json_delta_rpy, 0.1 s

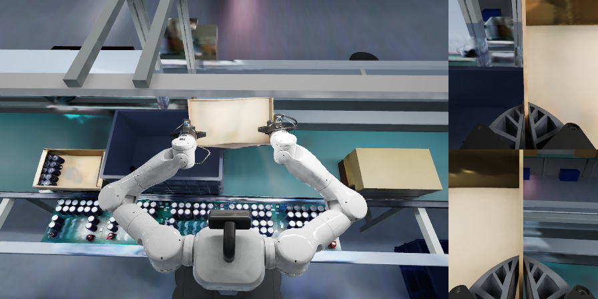R 564 -187 502, 90 5 -43, 6 -100 1, 3. L 533 183 497, 86 6 -50, 6 -100 -2, 3. Camera -155 -3 1369, 55 3 -84, 3 -100 -2

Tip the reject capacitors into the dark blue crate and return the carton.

{"right": {"position": {"x": -1.1, "y": -4.0, "z": -2.0}, "rotation": {"roll": -0.1, "pitch": 0.6, "yaw": -0.3}, "grip": 0.00}, "left": {"position": {"x": -0.1, "y": -4.0, "z": -0.8}, "rotation": {"roll": 0.0, "pitch": 0.7, "yaw": -0.3}, "grip": 0.00}}
